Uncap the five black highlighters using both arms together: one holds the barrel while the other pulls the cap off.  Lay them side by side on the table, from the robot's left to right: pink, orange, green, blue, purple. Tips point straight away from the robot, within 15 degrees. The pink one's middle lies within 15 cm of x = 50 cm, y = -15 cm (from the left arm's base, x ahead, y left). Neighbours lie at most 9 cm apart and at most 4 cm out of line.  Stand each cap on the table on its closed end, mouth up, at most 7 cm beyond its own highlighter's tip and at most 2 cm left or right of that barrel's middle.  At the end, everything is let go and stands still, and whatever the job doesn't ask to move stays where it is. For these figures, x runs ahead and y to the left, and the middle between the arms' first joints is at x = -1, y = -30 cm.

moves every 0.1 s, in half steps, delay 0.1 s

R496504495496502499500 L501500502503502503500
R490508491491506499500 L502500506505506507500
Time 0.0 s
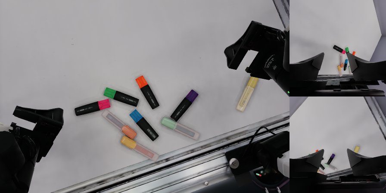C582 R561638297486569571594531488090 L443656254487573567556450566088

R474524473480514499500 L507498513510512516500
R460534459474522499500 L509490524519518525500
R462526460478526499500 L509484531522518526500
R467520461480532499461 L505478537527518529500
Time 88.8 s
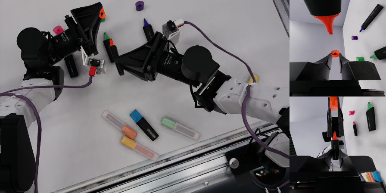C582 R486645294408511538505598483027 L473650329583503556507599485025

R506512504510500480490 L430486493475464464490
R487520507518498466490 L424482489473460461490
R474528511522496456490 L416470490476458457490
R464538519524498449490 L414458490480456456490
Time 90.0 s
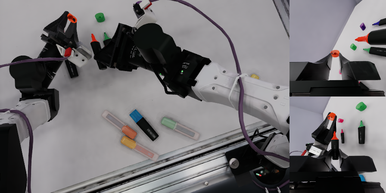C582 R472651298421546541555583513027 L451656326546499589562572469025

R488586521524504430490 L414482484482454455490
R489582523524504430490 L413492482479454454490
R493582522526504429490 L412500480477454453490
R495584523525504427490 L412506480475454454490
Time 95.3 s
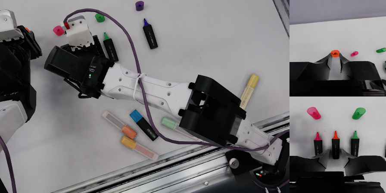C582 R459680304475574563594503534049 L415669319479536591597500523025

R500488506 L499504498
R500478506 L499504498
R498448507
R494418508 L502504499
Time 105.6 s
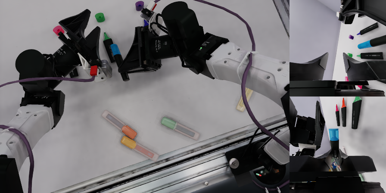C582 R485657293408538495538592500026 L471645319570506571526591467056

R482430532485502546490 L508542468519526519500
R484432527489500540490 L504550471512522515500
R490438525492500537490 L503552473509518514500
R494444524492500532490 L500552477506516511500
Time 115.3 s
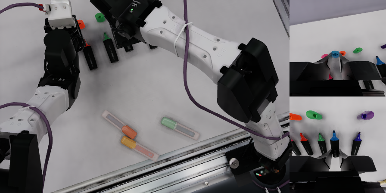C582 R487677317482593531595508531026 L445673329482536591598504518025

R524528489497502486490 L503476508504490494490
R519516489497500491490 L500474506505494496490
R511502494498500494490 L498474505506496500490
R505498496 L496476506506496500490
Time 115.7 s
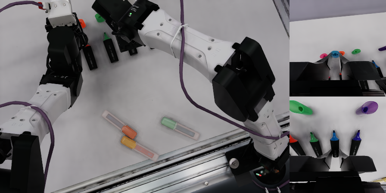C582 R490681316488594530595503530026 L447673329480538590598501522025

R505498496 L496474506507498502490
R503496497 L496474508507498502490
R503498497 L496474508507498502490
R503496497 L498476507507500502490
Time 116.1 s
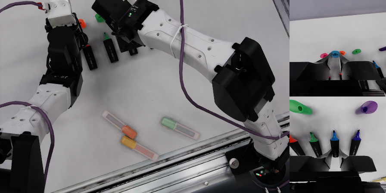C582 R490682316488594531595502530026 L446673329479538590597501523025

R503496497 L498478507
R503496497 L499480504
R501498497 L501482504
L501482504
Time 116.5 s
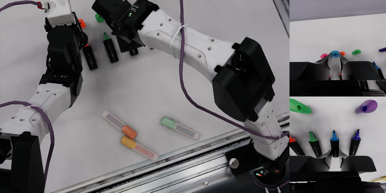C582 R491681316489595530595502530026 L446672329479538590597501523025

L499482504
L501484504
L501486502
R496498501 L501488502
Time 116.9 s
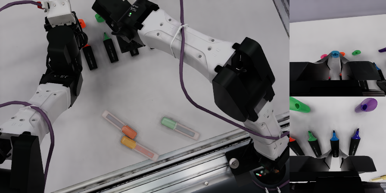C582 R491681316489595530595501530026 L446671330479537590597501523025

R496498501 L500490500
R496498501 L500494500
R496498501
R497498503 L501506497
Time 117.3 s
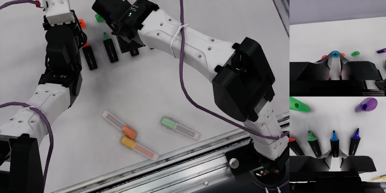C582 R491681315490595530595501530026 L446669330479535591597500523025

R496498501 L501508497
R496498501 L499506498
R497498503 L499506498
R496498501 L501506497
R496498501 L499506498
R496498501501500502526 L499506498
R497498503501500502526 L499506498
R497498503501500502522 L499506498
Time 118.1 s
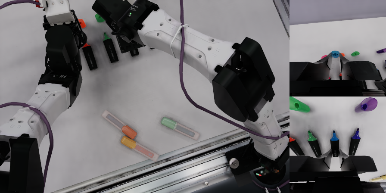C582 R491681315489595530595501530038 L446669330479535591597500523025

R497498503 L499506498
R496488501 L499506498
R496476501 L499506498
R497448503 L506502500
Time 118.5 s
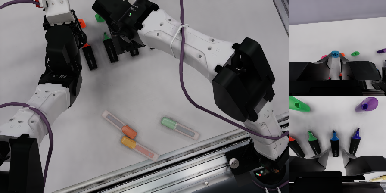C582 R491681315489595529595501530051 L446669330479535591597500523025

R497418503 L511496502
R497418503 L514496504
R513414502 L541492515496498499490
R530414502 L566488525
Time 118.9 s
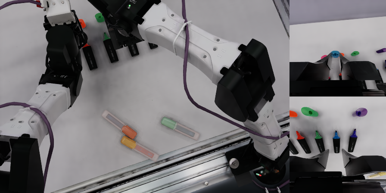C582 R490673317488595530595502530051 L447669330479535591598501522025

R534420501 L569488526
R547418513 L575510524494496500490
R566422523 L569544520487492500490
R578426527 L565562521484490502490
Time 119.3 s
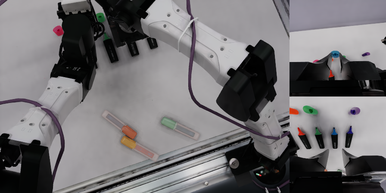C582 R493667316490595528595501531051 L459660336482531593598499519025

R589440530 L571570521482490502490
R592456527 L575568520484490503490
R585472523 L569562520486490503490
R578484529 L557568516486490503490
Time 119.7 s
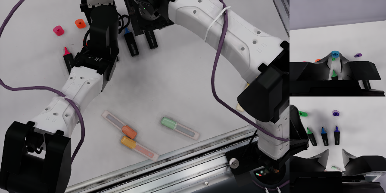C582 R506660321491596528596501529051 L472663340482533593598500520025

R569488533506496504500 L542576511486490503490
R560490532508496506500 L528578507486490503490
R542486528509496507500 L515572501487490505490
R530488523511496507500 L506570498489490504490
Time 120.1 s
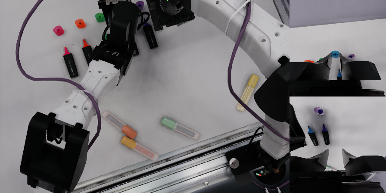C582 R518662324493596525596500529051 L481667343481534592598500520025

R521488522512496509500 L502566495491492503490
R519492519509496507500 L501564497492492503490
R519492519509498507500 L501562497492494503490
R517488519509500507500 L502556499494494502490
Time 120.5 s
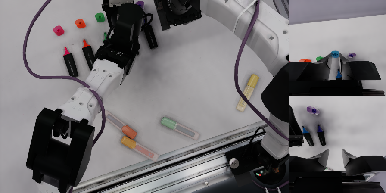C582 R523664326492596526595500530051 L481673343479537591598502522025

R514488516509500507500 L504550499496494499490
R512488515509500507500 L504546499497494499490
R509490514509498507500 L503546501
R507490513510500505500 L503546501
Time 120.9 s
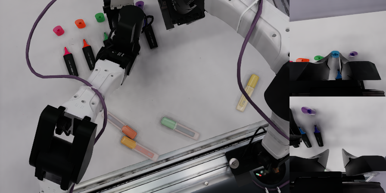C582 R525666327491596526595501530051 L481675343479538590598503522025

R504486511510500505500 L503542501
R502480512510500505500 L503538501
R502478512508500506500 L503530501
R501478510508500506500 L503528501
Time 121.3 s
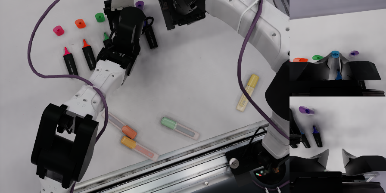C582 R525667327491596526595501531051 L481677343479539590598503522025

R501478510508500506500 L501528502
R503480508508500506500 L503528501
R502486506506500504500 L502528499
R501494504 L501520497
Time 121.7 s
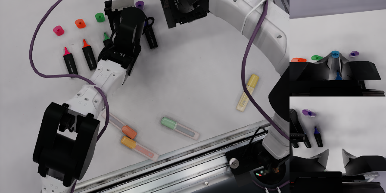C582 R526664328489595529595502531051 L482679343478538590597502523025

R499504503 L499506498
R499508498 L497506499
R499508498 L497506499
R499508498 L497506499
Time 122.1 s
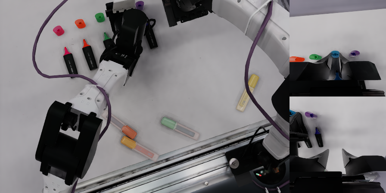C582 R526663328488594531595502531051 L482680343477538590597502524025

R499508498 L497506499
R499508498 L497506499
R499508498 L497504499
R499508498 L499506498
R499508498 L497506499
R499508498 L497504499
R499508498 L497504499
R499508498 L499504498
R499508498 L499504498
R499506498 L497504499
R500504500 L499504498
L499504498
L499504498
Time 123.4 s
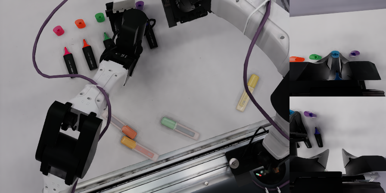C582 R526664328488595530595502531051 L482680343477538590597502524025

L499504498
L499504498
R504494494 L499504498499500503525
R511490490 L499504498499502503525
R530476472 L499504498498500501522
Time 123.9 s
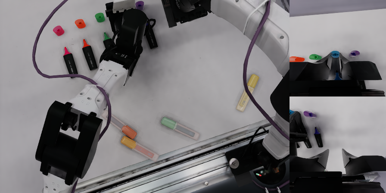C582 R526664328488595530595502531051 L482681343477538589597502525037

R548460455
R550446455
R553422458508500506500 L500488500
R557418456510500505500 L500478500
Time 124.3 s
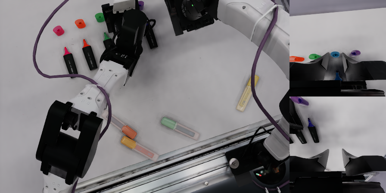C582 R531664322490596527595501531051 L482681343476538589597502525049

R557432452 L500474500
R553448453 L499444498
R545458460 L499414498
R537468466 L499396498
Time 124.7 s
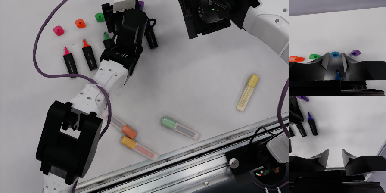C582 R538655317489595530595502530051 L482681343476539589597503525049

R529476473 L500372487
R522478479 L500348481509502497500
R516482486 L502356487513502495500
R515484488 L503382490515502495500
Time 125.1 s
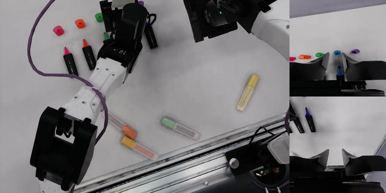C582 R540654315489595530595501530051 L481673341475543587597506524049

R513482489 L500412464511502496500
R513482489 L497440437
R512484492 L495440421
R507488495 L505422447511500496500
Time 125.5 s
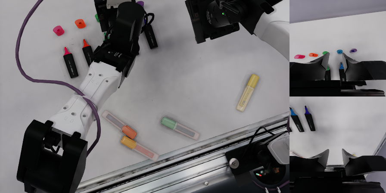C582 R542652313489595530595501530051 L479668333476545586597507524049

R504496499 L507406461517500494500
R499504498 L505410466517498494500
R500504500 L496430459513498495500
R498504501 L495434463513496495500
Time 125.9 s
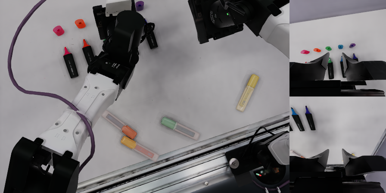C582 R542651313489594531595501531051 L480661328477544587597506522049

R498504501 L497436469513496495500
R498504501 L499438475515496495500
R498504501 L499442479515496495500
R498504501 L499444479515496495500
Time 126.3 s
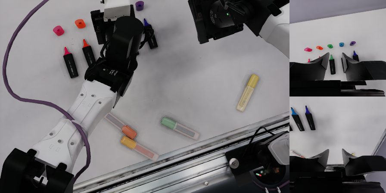C582 R542651313489595531595501531051 L479660325477544587597507522049

R498504501 L500444481515496495500
R498504501 L499440479514496493500
R498504501 L500438481516496492500
R498504501 L501440485516496492500
